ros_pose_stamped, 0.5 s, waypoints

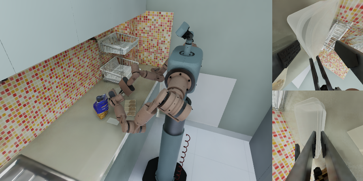R 531 -108 66, 55 -20 -81, -76 29 -59, 10. L 568 -81 55, 37 -83 -42, 52 -19 83, 81. Camera -70 995 951, 31 -76 -56, -93 -38 0
right_pose: {position: {x: 0.5306, y: -0.1082, z: 0.0657}, orientation: {x: -0.541, y: 0.783, z: -0.251, w: 0.178}}
right_gripper: {position: 0.0103}
left_pose: {position: {x: 0.5680, y: -0.0812, z: 0.0551}, orientation: {x: 0.771, y: 0.339, z: 0.004, w: 0.539}}
left_gripper: {position: 0.0815}

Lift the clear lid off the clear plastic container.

right_pose: {position: {x: 0.5330, y: -0.1087, z: 0.0782}, orientation: {x: -0.547, y: 0.792, z: -0.220, w: 0.157}}
right_gripper: {position: 0.0000}
left_pose: {position: {x: 0.5678, y: -0.0808, z: 0.0539}, orientation: {x: 0.770, y: 0.341, z: 0.003, w: 0.539}}
